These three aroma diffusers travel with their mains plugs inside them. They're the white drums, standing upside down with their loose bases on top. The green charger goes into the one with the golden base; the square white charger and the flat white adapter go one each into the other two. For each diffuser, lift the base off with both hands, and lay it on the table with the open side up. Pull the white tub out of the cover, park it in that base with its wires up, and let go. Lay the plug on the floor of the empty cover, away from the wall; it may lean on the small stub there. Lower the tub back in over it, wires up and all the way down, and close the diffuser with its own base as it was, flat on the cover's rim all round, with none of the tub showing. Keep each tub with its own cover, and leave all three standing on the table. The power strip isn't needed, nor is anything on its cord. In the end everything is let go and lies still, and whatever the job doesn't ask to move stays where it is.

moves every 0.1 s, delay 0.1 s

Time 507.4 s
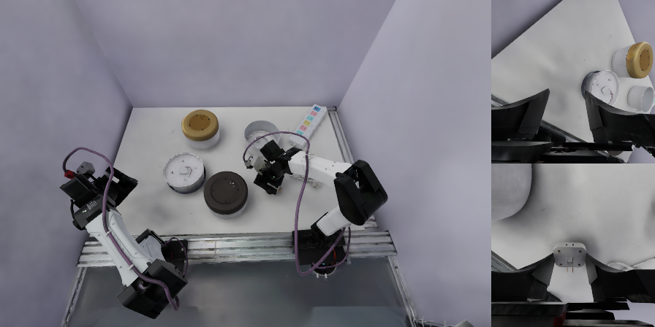C560 R527707342471595511539501592065 L391677325474565571568460562078

R497452534504501501490
R496448553506500502490
R496448568506500501490
R496453578507498501490
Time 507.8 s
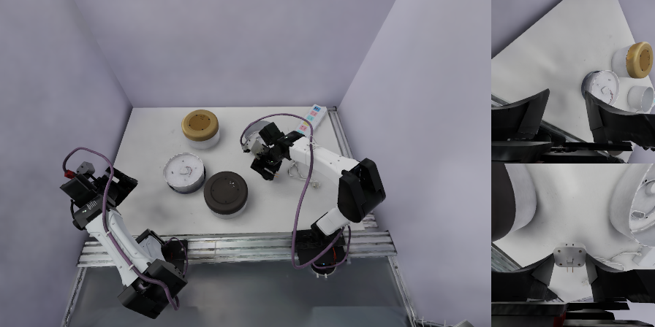C560 R522692355468593518540496591065 L391677325474565571568460562078

R496458583507497501490
R496473583506495501490
R497486584506493501490
R499501571504493501490
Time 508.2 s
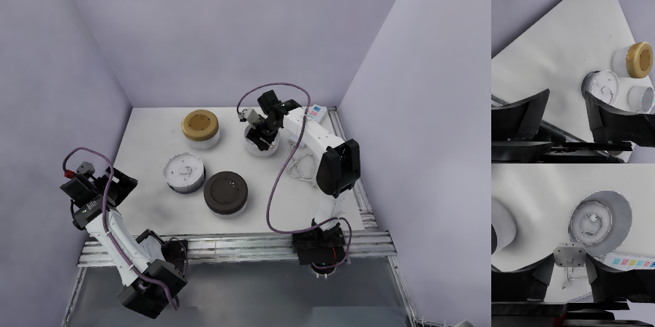C560 R517681383465590527541489590065 L391677325474565571568460562078

R501510559503493500490
R502508536502494500490
R502501522502494500490
R502493509502496501490
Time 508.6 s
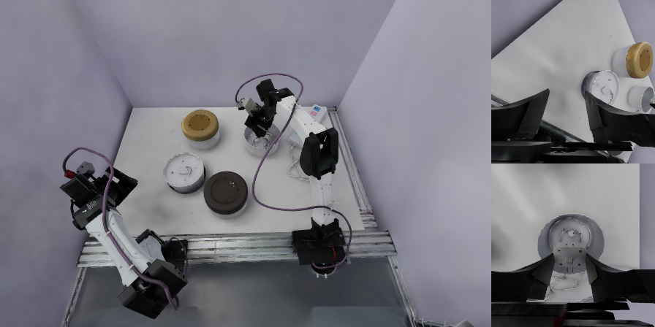C560 R516687402464589527538487592065 L391677325474565571568460562078

R502488505502497501490
R503488504502498501490
R504490503
R504491503
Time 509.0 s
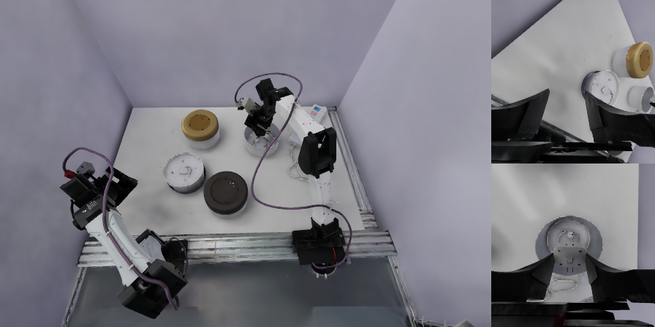C560 R515686403463589527536487592065 L391677325474565571568460562078

R504492503
R504493503
R503494503
R502498501
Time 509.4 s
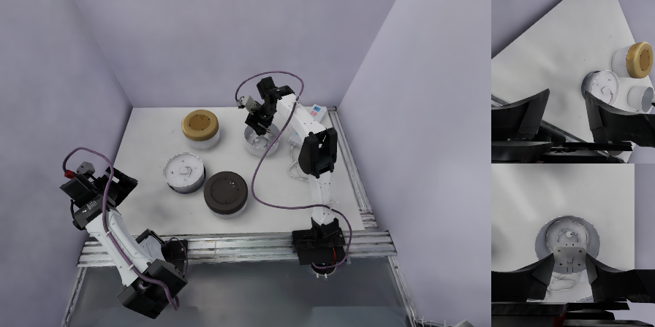C560 R516685403463589527535486593065 L391677325474565571568460562078

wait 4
R500503500
R500508500499500500490
R501519499496500499490
R502530499493500497490
R503543499490500496490
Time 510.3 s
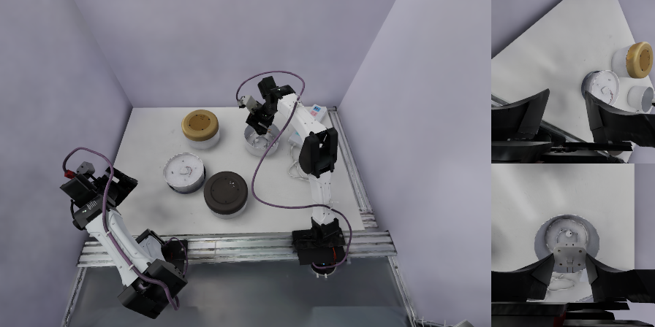C560 R516685403463589526535487593065 L391677325474565571568460562078

R503550499487500495490
R503547498487500494490
R503541498488500495490
R504531496491500496490
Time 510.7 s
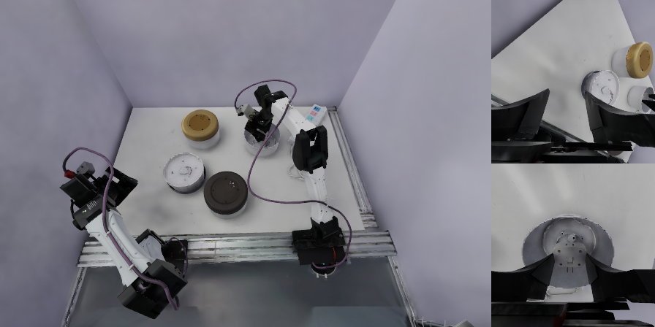C560 R516700404467593516534496594065 L391677325474565571568460562078

R504524495494500497490
R504516495496500498490
R503511497
R503510497
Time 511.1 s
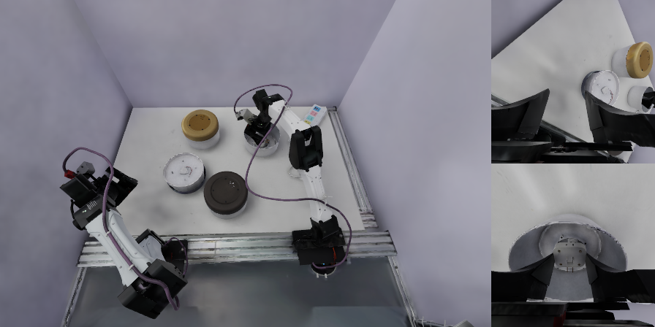C560 R516706404469595511534500594065 L391677325474565571568460562078

R503510497
R503509497
R503509497
R503509497499501499514
R503508497499501499511
R502504499500501499510
R501497503
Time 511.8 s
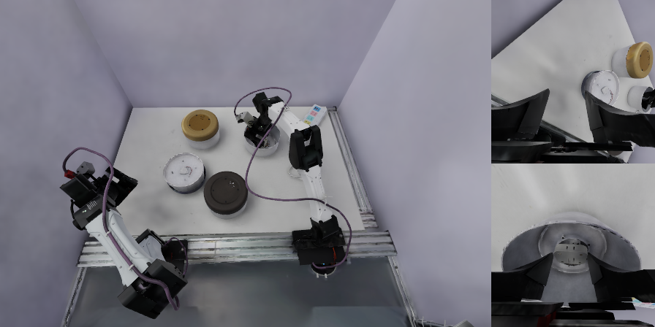C560 R517710402470595508534502594075 L391677325474565571568460562078

R500495504
R500495503
R501495502
R501495501
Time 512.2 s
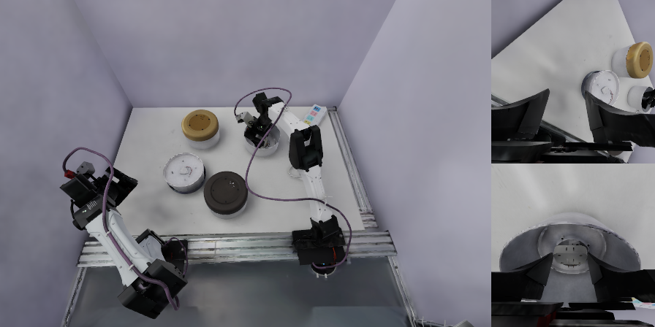C560 R517710402470595509534502594075 L391677325474565571568460562078

R501495501
R500496501
R500496501
R500496501
R499496501
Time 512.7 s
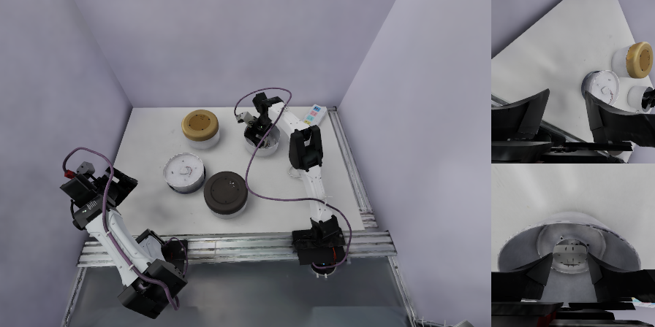C560 R518710403471595509534501594075 L391677325474565571568460562078

R499496500
R499496500
R499496500
R499496500
R499496500
R499496500
R499496500
R499496501
R499497500
R499497500
R500497500
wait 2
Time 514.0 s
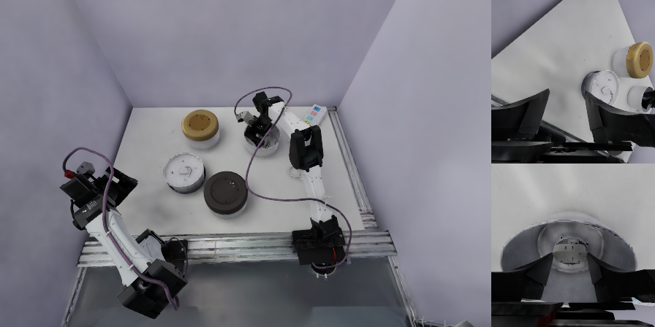C560 R517709403471595510534501594075 L391677325474565571568460562078

hold
R500502500
R500502500
R500502500
hold
R500495500501499501500
R500489500502499502500
R500470500506499503500
R500452500511499505500
R500438499514499506500
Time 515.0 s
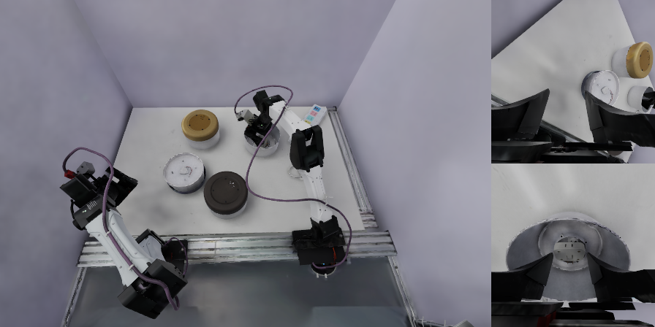C560 R517705403470594513534499594075 L391677325474565571568460562078

R500433500515499507500
R496442501514499507500
R493456499511499506500
R477479491506499505500
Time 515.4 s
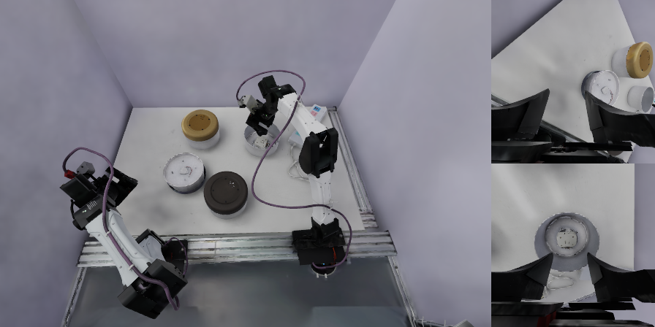C560 R517682403463588528535485593075 L391677325474565571568460562078

R461495485502499505500
R437505475500500507495
R417508467500499508495
R407505462501501511493
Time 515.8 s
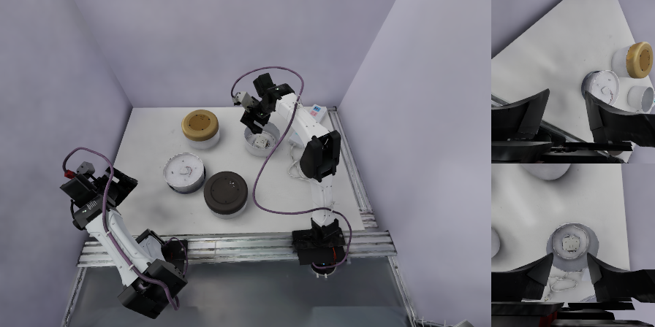C560 R507677398458585531534484592072 L391677325474565571568460562078

R405499462502503513500
R408494464503505516494
R410493465503507517500
R410496463503507519495
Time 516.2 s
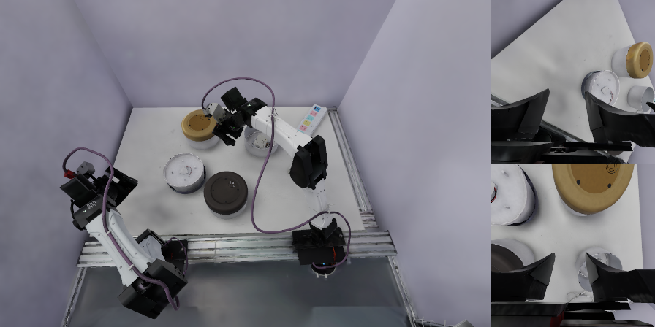C560 R478677383449581529533487594066 L391677325474565571568460562078

R410498461502507519500
R411506459501507519495
R412511459500507519500
R423522466499507517495
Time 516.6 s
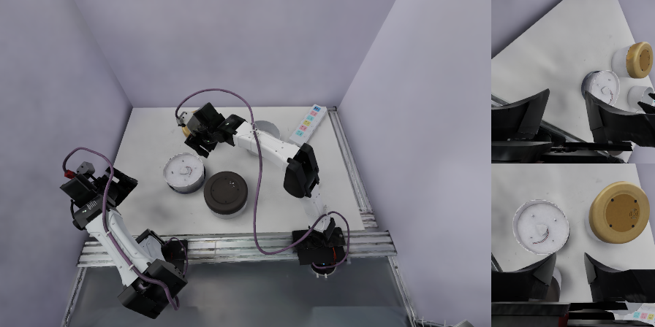C560 R452673366435570531536492593061 L391677325474565571568460562078

R433533472497508513500
R454536485497507508500
R470532495498507505500
R483524503500506503500
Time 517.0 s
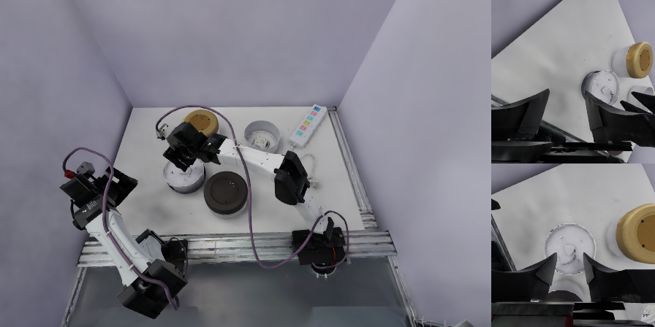C560 R434676354428562531539499592057 L391677325474565571568460562078

R489518506501505502500
R492519507501504501500
R494521506
R494522505
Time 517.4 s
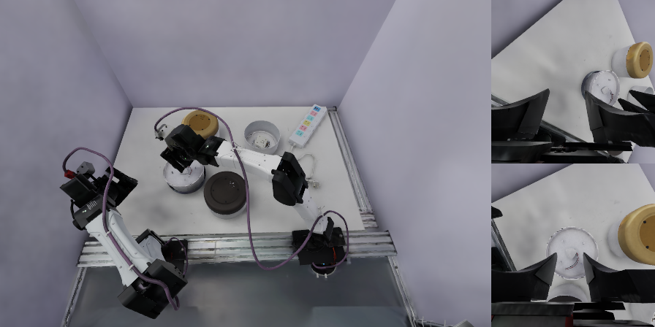C560 R432676354427560533542500591057 L391677325474565571568460562078

R494522504
R495522503
R497519501
R499511500
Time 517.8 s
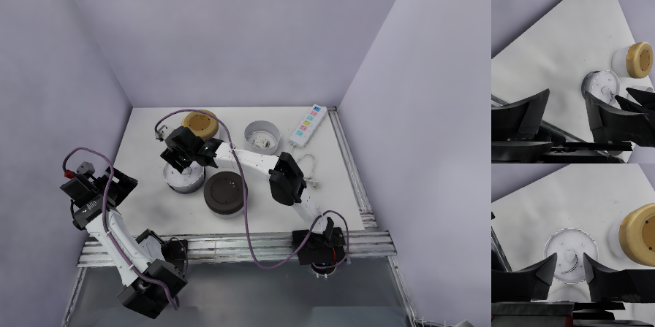C560 R431680355428560535543499590057 L391677325474565571568460562078

R499501499
R498494499
R498494498
R499495498
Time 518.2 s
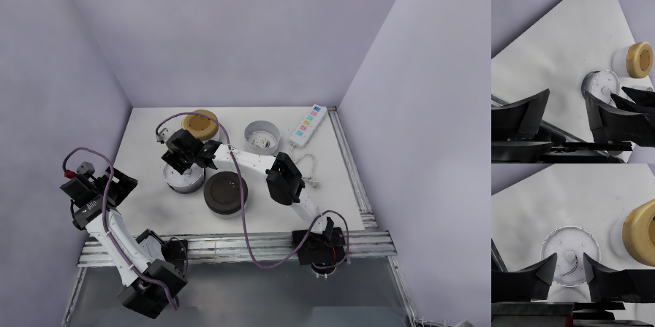C560 R431683356429561535544499590057 L391677325474565571568460562078

R500495499
R500496500
R501496500
R501496500
R500496500
R501496500
R501496500
R501496500
R501496500
R501496500
R500496500
R500497500
R500500500
R499504501
R497514501
R495525502
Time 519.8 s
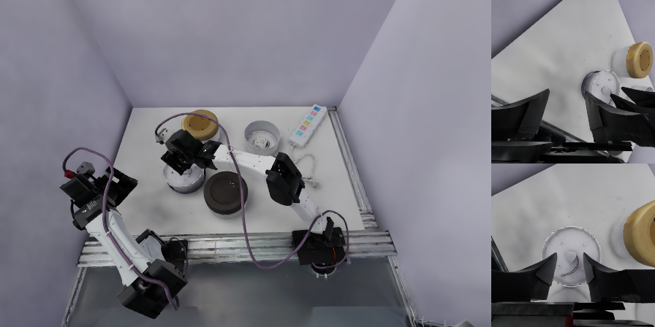C560 R431682355429561535543499590057 L391677325474565571568460562078

R495531502
R496535502
R496533502
R496533501
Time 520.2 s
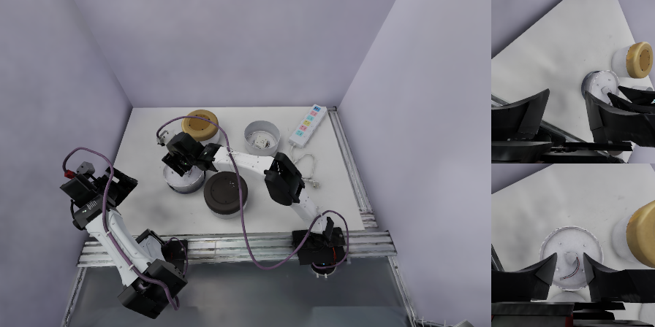C560 R430686355428560535543499590057 L391677325474565571568460562078

R497532501
R498532501
R498530501
R498529500498500497500
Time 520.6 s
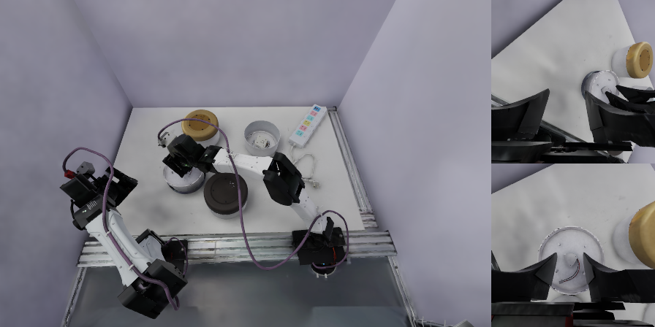C560 R430688356427558536543499590057 L391677325474565571568460562078

R499529500498500497500
R500528500498500497500
R500527500498500497500
R500527500498500497500
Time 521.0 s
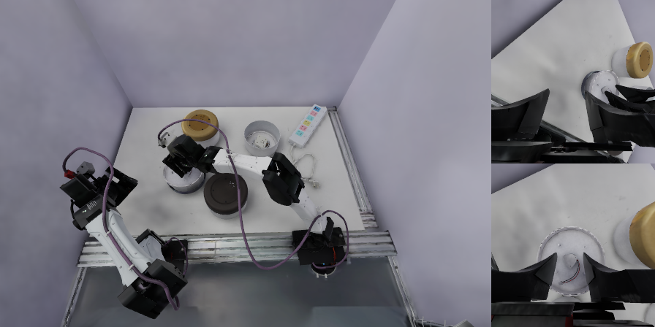C560 R429688356427558536543499590057 L391677325474565571568460562078

R500525499498500497500
R501518499
R500507499
R499497500
